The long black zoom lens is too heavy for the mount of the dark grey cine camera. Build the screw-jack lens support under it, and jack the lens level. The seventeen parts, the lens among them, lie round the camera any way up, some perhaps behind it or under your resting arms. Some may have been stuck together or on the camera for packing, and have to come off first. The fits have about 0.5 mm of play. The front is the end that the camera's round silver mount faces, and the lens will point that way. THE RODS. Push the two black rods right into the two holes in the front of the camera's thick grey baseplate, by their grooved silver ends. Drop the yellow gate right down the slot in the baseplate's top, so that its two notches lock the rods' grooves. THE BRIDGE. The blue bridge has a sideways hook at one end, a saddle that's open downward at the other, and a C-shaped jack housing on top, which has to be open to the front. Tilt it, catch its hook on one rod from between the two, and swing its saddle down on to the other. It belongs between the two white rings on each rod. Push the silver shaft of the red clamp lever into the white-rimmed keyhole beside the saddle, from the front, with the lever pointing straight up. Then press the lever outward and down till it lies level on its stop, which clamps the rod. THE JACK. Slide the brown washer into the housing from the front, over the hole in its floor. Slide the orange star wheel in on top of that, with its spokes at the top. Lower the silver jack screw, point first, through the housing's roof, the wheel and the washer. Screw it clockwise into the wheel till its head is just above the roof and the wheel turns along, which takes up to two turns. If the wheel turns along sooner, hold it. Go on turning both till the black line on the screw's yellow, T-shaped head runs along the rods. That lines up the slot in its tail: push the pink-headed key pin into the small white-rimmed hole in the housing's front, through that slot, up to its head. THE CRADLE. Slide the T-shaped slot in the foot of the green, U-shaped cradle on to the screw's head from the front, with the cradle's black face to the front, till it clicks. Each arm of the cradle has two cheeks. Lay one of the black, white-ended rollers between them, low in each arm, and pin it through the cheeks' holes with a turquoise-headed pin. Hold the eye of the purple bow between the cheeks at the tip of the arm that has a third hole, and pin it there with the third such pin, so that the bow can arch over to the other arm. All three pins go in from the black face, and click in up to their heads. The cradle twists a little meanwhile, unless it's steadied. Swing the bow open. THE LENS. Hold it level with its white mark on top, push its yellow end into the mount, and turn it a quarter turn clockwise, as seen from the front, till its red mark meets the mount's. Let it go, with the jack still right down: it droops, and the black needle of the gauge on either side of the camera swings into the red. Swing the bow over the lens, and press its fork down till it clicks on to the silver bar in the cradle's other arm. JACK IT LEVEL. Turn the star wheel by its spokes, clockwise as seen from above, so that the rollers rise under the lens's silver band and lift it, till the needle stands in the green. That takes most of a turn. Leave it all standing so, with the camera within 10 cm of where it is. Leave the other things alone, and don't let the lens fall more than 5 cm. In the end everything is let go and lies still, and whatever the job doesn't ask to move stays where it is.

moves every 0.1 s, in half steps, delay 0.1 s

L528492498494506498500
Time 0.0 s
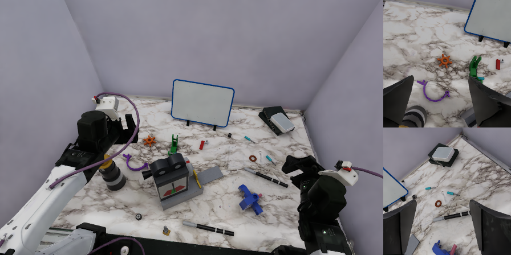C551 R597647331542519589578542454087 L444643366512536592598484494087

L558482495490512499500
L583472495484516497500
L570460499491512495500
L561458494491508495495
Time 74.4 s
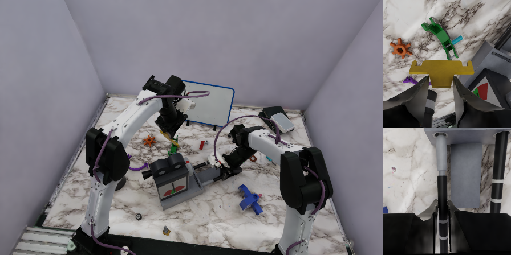C551 R536693339442577473459501591015 L483665375519596520574499433037

R483500493
R481498494
R479496493
R475494492
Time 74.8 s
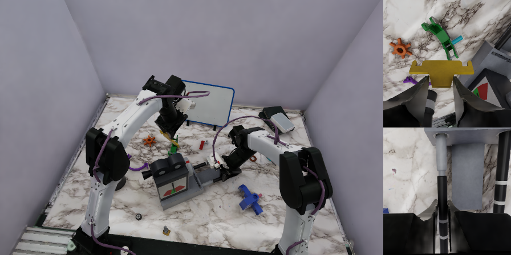C551 R536695338443577473460503592015 L483665375519596520574499433037

R469490490
R468488490503498505490
R466486487503498505490
R470484489503500505490
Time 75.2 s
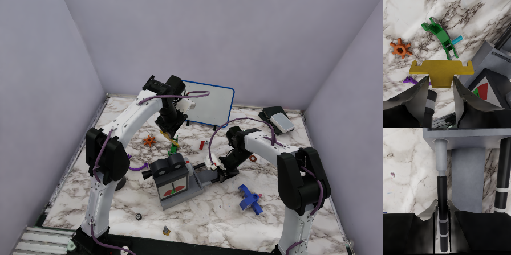C551 R534696338444578473459503591015 L483665375519596520574499433037

R473484487502500507490
R468482488502498507490
R462482486501498509490
R461482486501498509490
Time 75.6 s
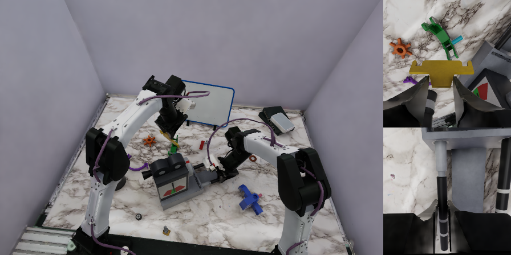C551 R534696337445579474461503592015 L483665375519596520574499433037

R500500500500500500490
hold
hold
hold
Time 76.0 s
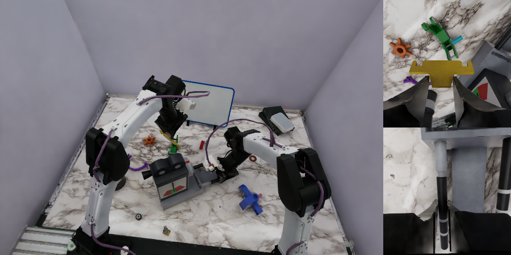C551 R534696337446580474461504592015 L483665375519596520574499433037

R507498504
R517498507500500508490
R526498512501500511490
R529498513502500513490
R530498511501500509490
R530498511
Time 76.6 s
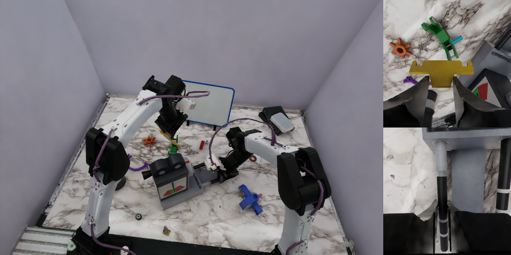C551 R534696337440575473460502592015 L483665375519596520574499433037

R530500511
R530496511506502495490
R528492511504502493490
R526482510504502493490
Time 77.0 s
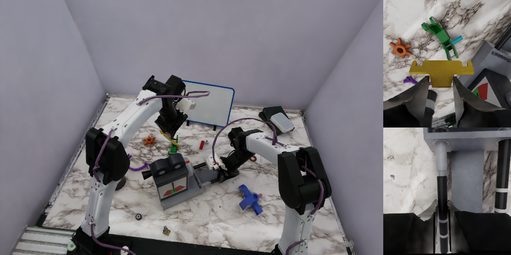C551 R534696338439574472460501591015 L483665375519596520574499433037

R522470511504502493490
R522470511504502493490
R522472511504502493490
R522474511504502495490
R518474510506502495490
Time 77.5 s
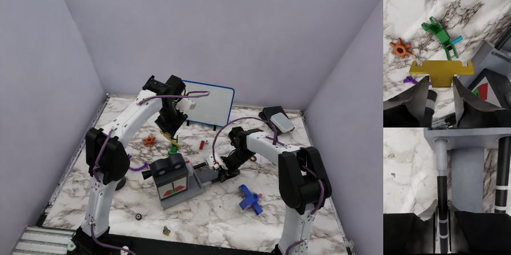C551 R535695338440575472460502592015 L483665375519596520574499433037

R512474508505500497490
R510474509505500497490
R508476509507500498490
R506478508506500500490
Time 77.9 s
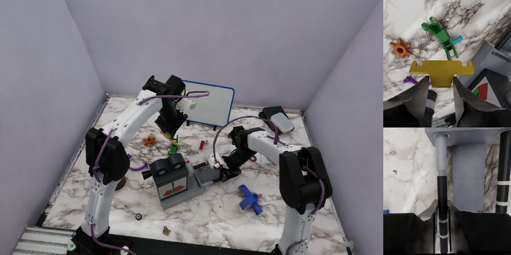C551 R536694338441576472461503592015 L483665375519596520574499433037

R502484507506500502490
R498490506
R496496505
R497500503
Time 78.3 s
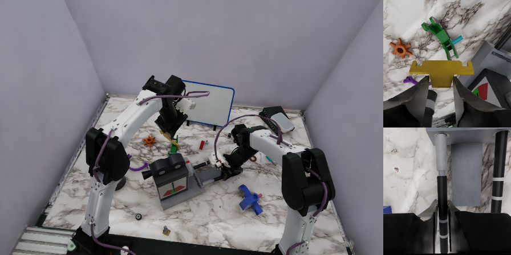C551 R537692339441577474461501592015 L483665375519596520574499433037

R497500503
R497500503
R497500503
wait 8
R497504501
R496506501
R494508500
R494510500499498502490
R494508498
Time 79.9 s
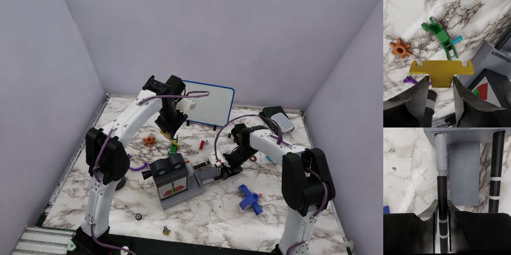C551 R537692340441577475461500592015 L483665375519596520574499433037

R497508497
R497508495
R497508497
R497508497
R497508495
R499508497
R499508497
R499508496
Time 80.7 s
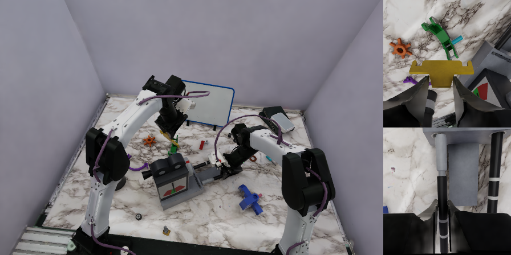C551 R536692340441576475460499592015 L483665375519596520574499433037

R499508497
R501504498
hold
hold
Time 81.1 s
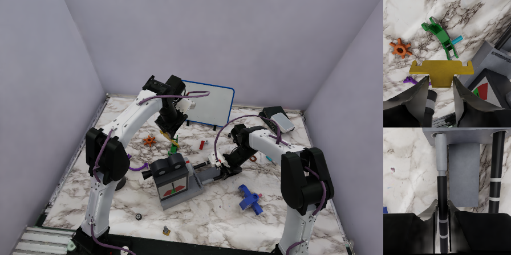C551 R536693340441576474460500592015 L483665375519596520574499433037

hold
R499502496
R497502495
R492502491
R488504490
R484504484
R481502481
R483500482
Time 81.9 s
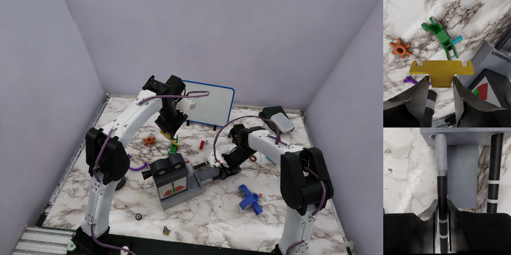C551 R536694340441576475460499592015 L483665375519596520574499433037

R477498478
R472496476
R470496476
R500500500500500500490
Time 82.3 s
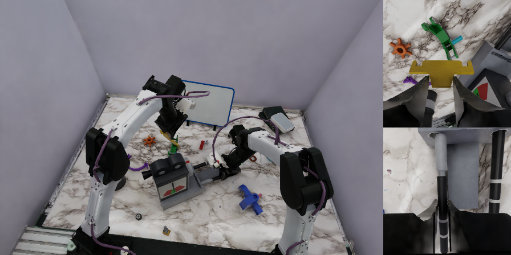C551 R536695340441577476462500592015 L483665375519596520574499433037

R500500500
hold
R497498497
R506500502
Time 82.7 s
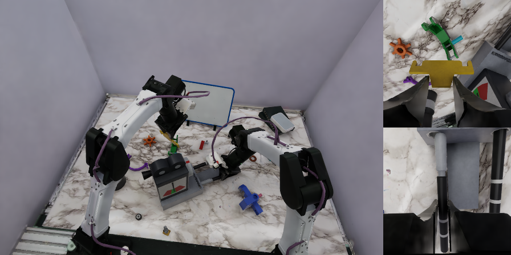C551 R536695340442578476461500592015 L483665375519596520574499433037

R513500504497500503490
R515500505
R513498504
R512494502
R506490500
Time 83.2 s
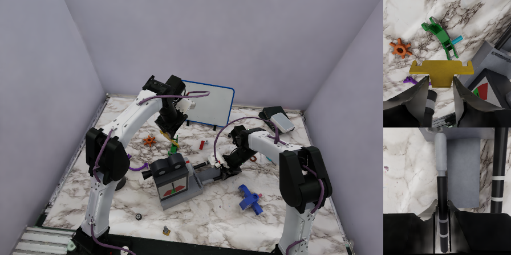C551 R537696341441577475461500592015 L483665375519596520574499433037

R503490497
R501482490
R500476485
R500476487
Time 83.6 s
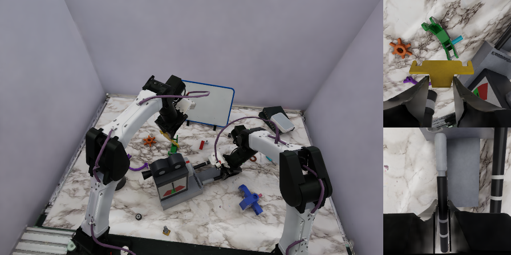C551 R537696341441576475461500592015 L483665375519596520574499433037

R501476490
R502476492
R502476492
R502476494
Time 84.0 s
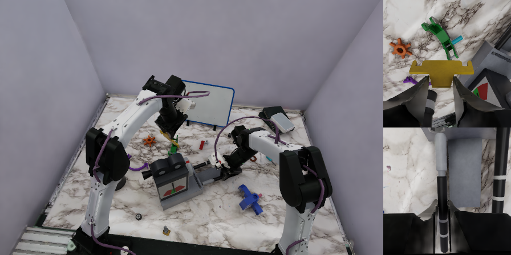C551 R537696340441576474461501592015 L483665375519596520574499433037

R502478494
R501478496
R500480500
R499484502
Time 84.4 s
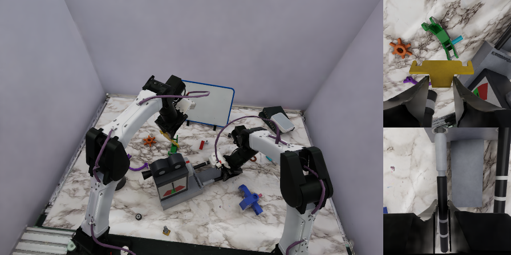C551 R537694339441576474461501592015 L483665375519596520574499433037

R499492502
hold
hold
hold
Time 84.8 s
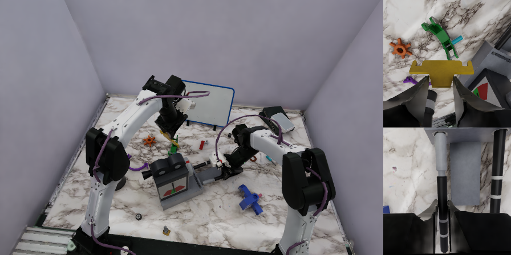C551 R537692339441576474461501592015 L483665375519596520574499433037

R500504500502498492490
R500506500505498485490
R502508501506498481490
R501508503509496478490
R501508504510496482490
R502508507509498486490
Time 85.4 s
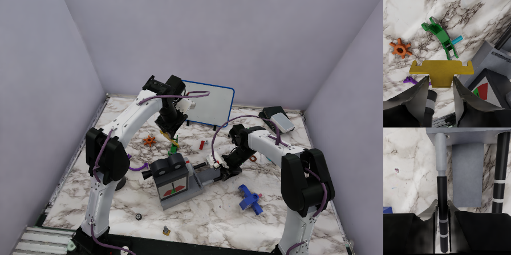C551 R536692338445579474460503592015 L483665375519596520574499433037

R501508509507498490490
R501510509507498492490
R501508509507498492490
R501508509509498492490
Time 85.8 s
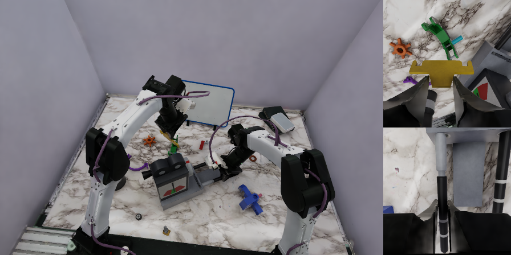C551 R537692338446580474461503592015 L483665375519596520574499433037

R501508509508498494490
R501508509508498494490
R503506505506498495490
R504506501
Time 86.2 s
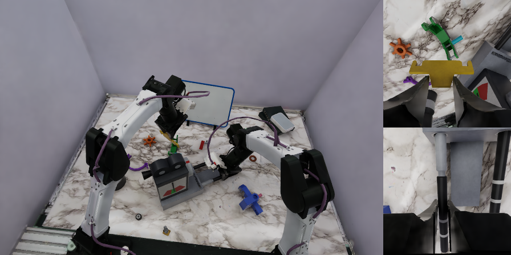C551 R536693339448582477460501592015 L483665375519596520574499433037

R505504497
R504504495
R504504493
R502504492
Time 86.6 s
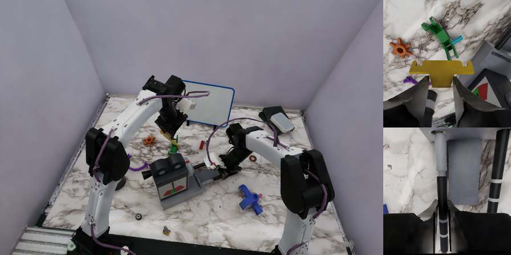C551 R536693340449583477460500591015 L483665375519596520574499433037

R502502494
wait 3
R499500497
R495498496
R492498493
R488498492
R485498493
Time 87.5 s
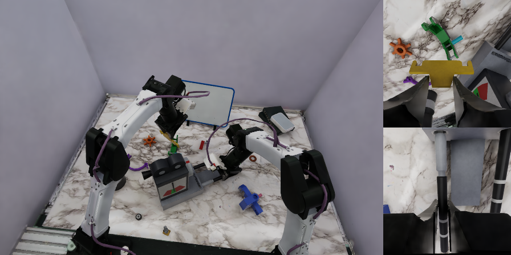C551 R536693338450583477460501591015 L483665375519596520574499433037

R485500495
R483500495
R483500493
R487500494
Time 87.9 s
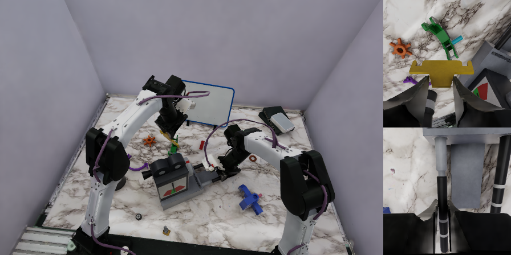C551 R535693338450583477460501591015 L483665375519596520574499433037

R491500495
R495500496
R494500498
R494500498
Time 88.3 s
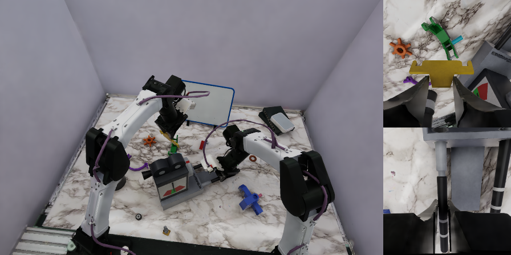C551 R534693338450583477460501592015 L483665375519596520574499433037

R494500498
R494500498
R496500499
hold
hold
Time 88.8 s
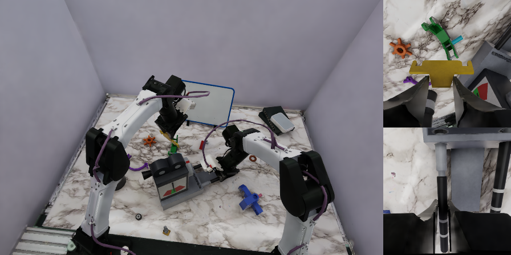C551 R533693338450583477460501591015 L483665375519596520574499433037

hold
R494500498
R489498495
R485498493
R483498493
R483498493
R483498493
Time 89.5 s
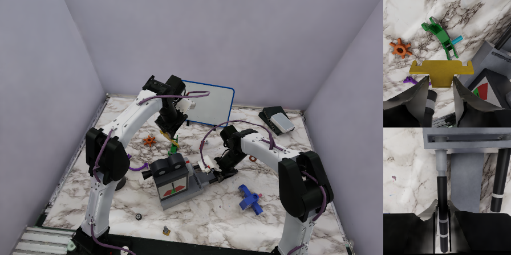C551 R531693337450583477459501591015 L483665375519596520574499433037

R487498494
R485498493499502504490
R485498493
R485498493
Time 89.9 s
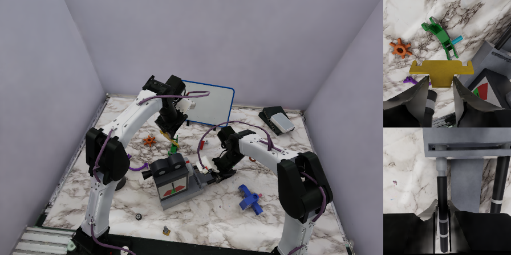C551 R529693336450583477460501591015 L483665375519596520574499433037

R482496492
R482496492
R482496492
R482496492499500504490
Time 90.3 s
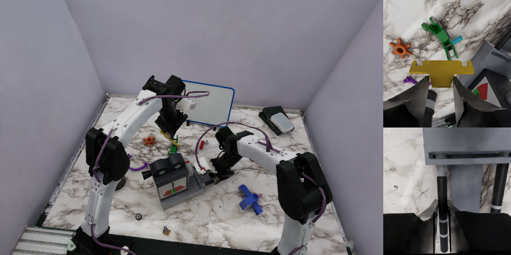C551 R527693335450583477459501591015 L483665375519596520574499433037

R482496490
R482496490
R482494490
R480494490
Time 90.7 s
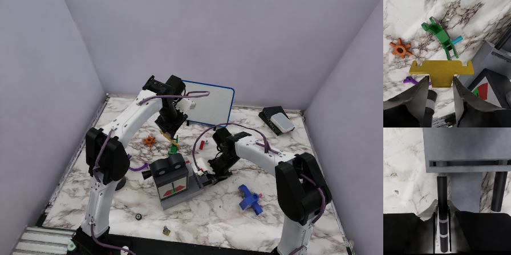C551 R525693334449583477459501591015 L483665375519596520574499433037

R482494490
R476494488498498506490
R473494487
R500500500500500500490
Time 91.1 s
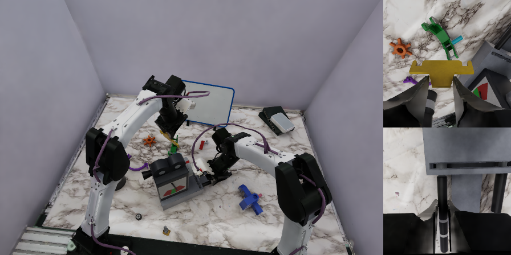C551 R525693334449583477460501592015 L483665375519596520574499433037

hold
hold
hold
R498500499500500500514
R498500499500500500511
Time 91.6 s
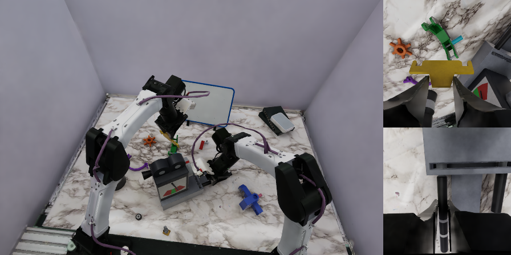C551 R525693334449583477460501592015 L483665375519596520574499433037

R498500499500500500510
hold
hold
hold
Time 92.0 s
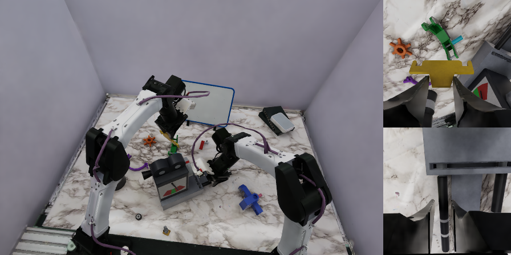C551 R525693334449583477460501592026 L483665375519596520574499433037

R516504509512500502500
R532510518522500503500
R545512524531500501500
R549512538535500501500
R553514540532502498500
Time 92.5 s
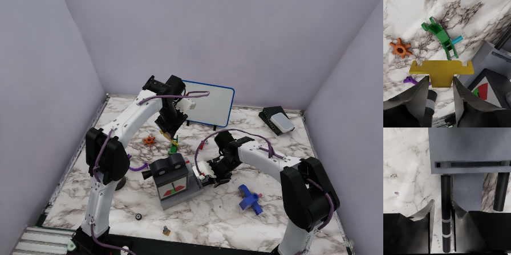C551 R527694333446583484460492591026 L483665375519596520574499433037

R543516537525502495500
R540516533521500494500
R537516528519500493500
R539514529519500493500
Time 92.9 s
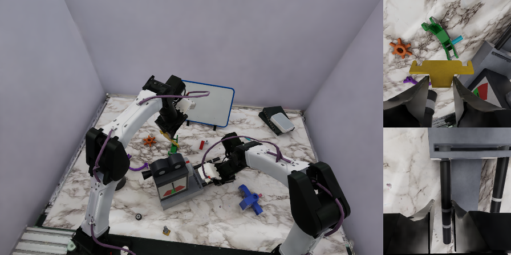C551 R531695335446583490460485590026 L483665375519596520574499433037

R539510529521502494500
R539510529519502493500
R539512529519502493500
R535510528517502493500
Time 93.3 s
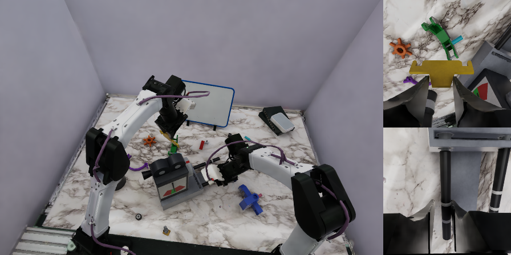C551 R533695337445583495461479589026 L483665375519596520574499433037

R530510524513500493481
R524508522511500493481
R524508518507502492487
R526510512505502491492
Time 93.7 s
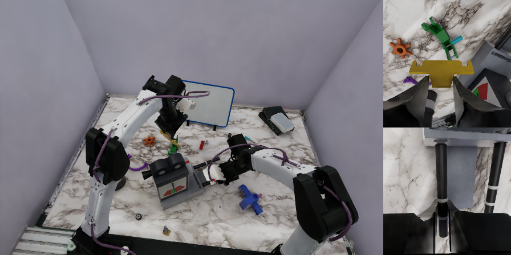C551 R534695338444583499460475588015 L483665375519596520574499433037

R526510510502502492492
R524510510502502492492
R519510506502502492490
R510508503
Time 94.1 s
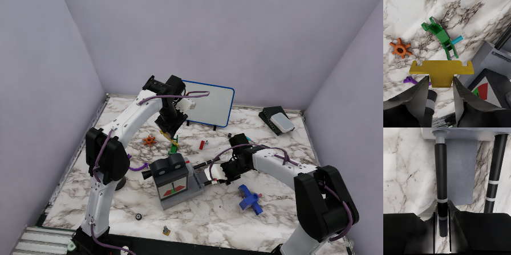C551 R536696340446584501461474588015 L483665375519596520574499433037

R504508499
R503508499
R503506499
R501506498
R501506498
R501506498
R503506499
R503504499
R494504494497498501490
R484500491497498503490
R486500491
R481500488496498505490
R475498486496496507490
